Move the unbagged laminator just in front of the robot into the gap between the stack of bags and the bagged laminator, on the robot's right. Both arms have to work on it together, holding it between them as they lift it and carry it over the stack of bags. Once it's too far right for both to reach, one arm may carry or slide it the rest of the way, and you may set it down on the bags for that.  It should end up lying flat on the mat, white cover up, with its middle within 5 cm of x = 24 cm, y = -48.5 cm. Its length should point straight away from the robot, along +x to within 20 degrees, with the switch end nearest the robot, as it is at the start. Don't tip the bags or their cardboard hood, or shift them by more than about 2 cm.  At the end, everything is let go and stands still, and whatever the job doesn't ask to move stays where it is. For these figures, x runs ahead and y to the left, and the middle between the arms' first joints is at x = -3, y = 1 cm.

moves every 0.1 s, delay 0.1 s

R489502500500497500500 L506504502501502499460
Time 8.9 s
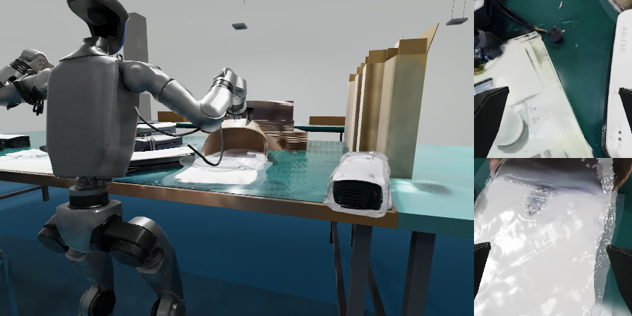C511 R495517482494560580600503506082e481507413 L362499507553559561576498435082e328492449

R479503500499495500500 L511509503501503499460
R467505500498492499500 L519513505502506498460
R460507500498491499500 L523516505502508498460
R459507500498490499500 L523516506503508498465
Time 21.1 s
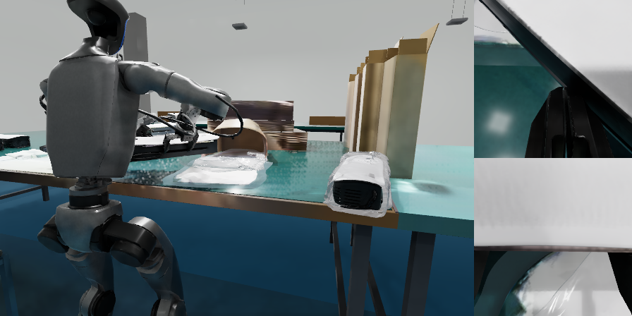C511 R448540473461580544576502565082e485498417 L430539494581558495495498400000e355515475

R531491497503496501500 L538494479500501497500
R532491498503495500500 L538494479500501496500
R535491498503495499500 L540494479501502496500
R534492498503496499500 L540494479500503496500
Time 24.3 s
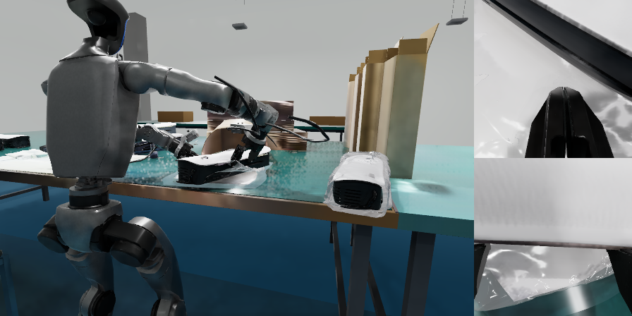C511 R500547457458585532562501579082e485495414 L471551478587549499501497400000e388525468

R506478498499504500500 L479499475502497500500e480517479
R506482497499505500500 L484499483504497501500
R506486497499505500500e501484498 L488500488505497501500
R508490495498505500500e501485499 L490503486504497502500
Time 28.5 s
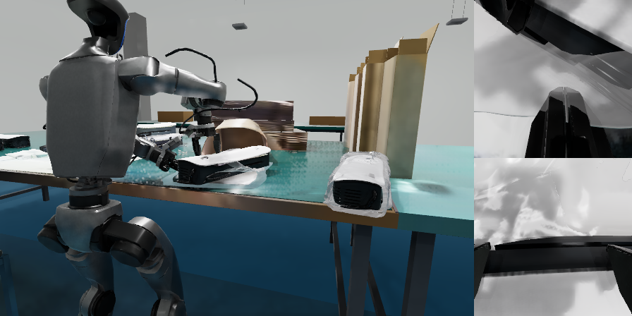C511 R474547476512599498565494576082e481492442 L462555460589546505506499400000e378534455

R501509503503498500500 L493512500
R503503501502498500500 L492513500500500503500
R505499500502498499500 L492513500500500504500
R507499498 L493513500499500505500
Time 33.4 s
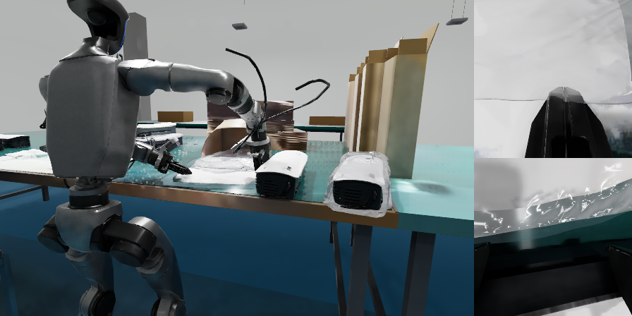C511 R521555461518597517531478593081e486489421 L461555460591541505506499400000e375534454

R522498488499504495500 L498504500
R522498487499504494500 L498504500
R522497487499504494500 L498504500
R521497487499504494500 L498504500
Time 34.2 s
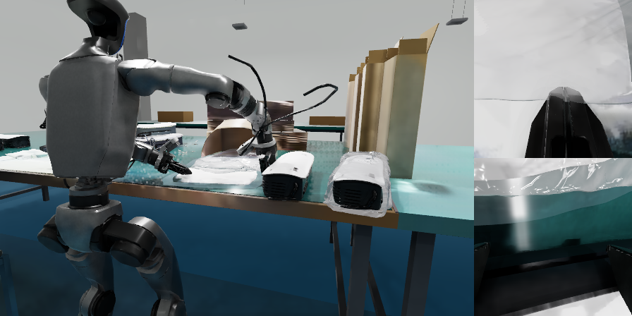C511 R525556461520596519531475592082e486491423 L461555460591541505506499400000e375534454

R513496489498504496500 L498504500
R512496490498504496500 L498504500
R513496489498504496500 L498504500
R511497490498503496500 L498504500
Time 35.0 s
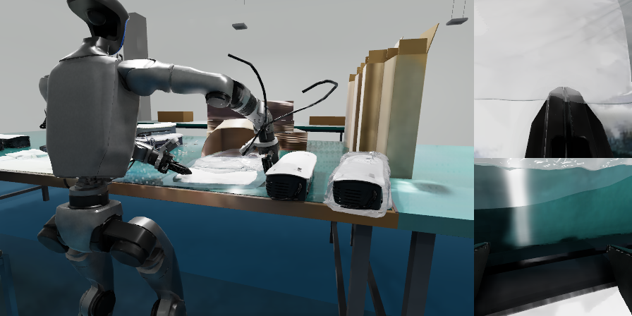C511 R528555459523596519532475591082e486491423 L461555460591541505506499400000e375534454

R502500497 L498504500
R500501498 L498505500
R500501498 L498504500
L498504500
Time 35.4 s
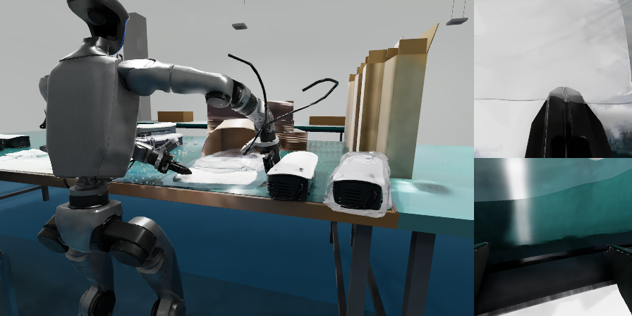C511 R529554459524595518533475591082e486490422 L461555460591541505506499400000e375534455

L498505500
L498504500
R490494502 L498490500
R479487505 L497476499
R471475508 L489467499
R464470516503497503500 L486458501
R461463517504495505500 L479450503500500493500
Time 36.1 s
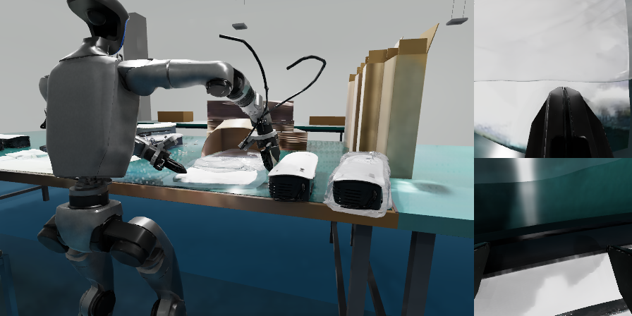C511 R527547455529595512536477591082e486483417 L456553461586550506507500400000e374534456

R462457514503495505500 L473449503500501492500
R471471514504495505500 L482461502500501493500
R478490515504494506500 L497471499500501492500
R484502513503494505500 L505481499500501493500
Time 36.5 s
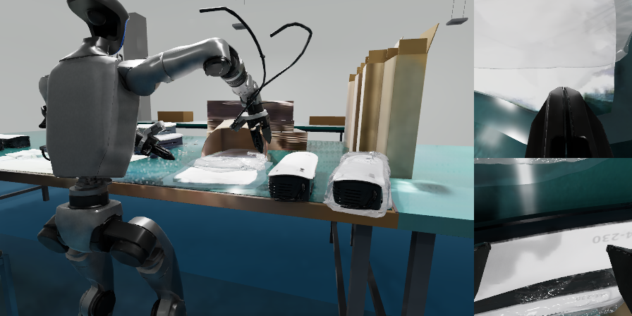C511 R520534456529595512537477590082e484473413 L447544462586551506507500400000e369533457

R488501512503494504500 L507483499501501492500
R488501512503495504500 L507483499501501492500
R489501512503495503500 L507483499501501492500
R491501510503496503500 L505487499500501494500
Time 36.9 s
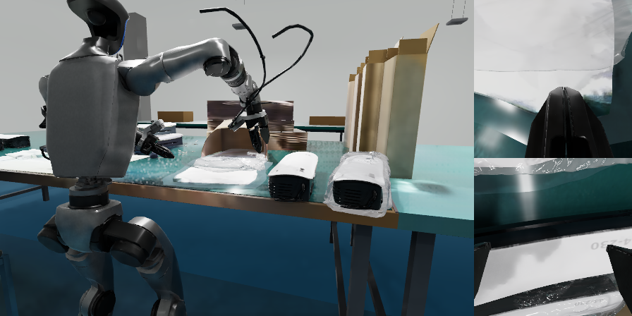C511 R519534457527595513535477591082e485473413 L448542462587548506507499400000e369533457

R494501507502497502500 L504492500500500496500
R496500504 L502495500
R499500502 L501497500
hold
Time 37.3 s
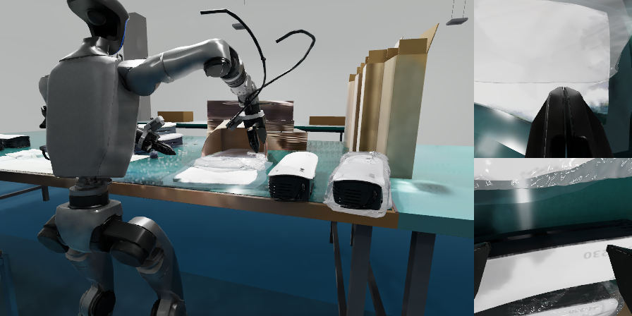C511 R517534459524596516533476591082e485473413 L449539462589545505506499400000e369533457

hold
hold
hold
hold
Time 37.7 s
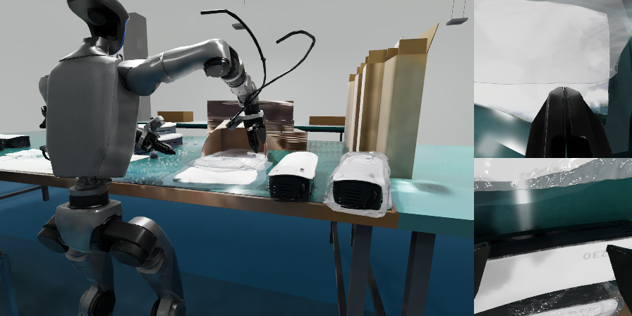C511 R517534459524596516533476591082e485473413 L449539462589545505506499400000e369533457

hold
hold
hold
hold
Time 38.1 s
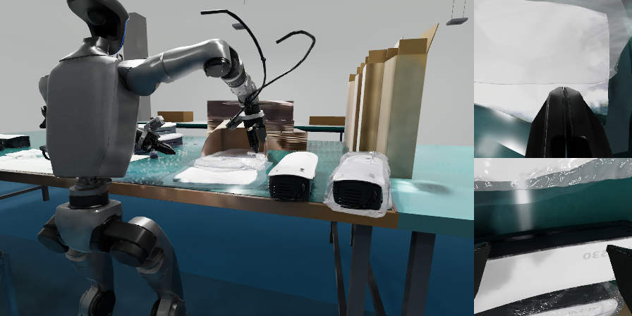C511 R517534459524596516533476591082e485474413 L449539462589545505506499400000e369533457

hold
hold
hold
hold
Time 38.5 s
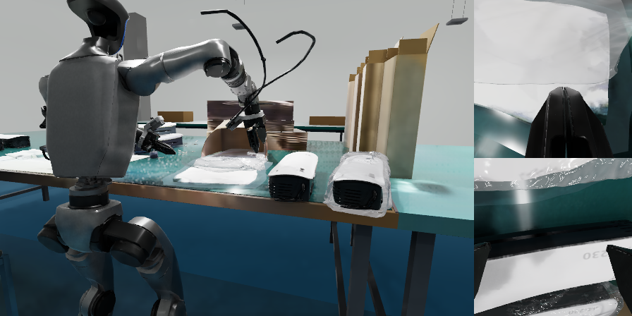C511 R517534459524596516533476591082e485474413 L449539462589544505506499400000e369533457

done
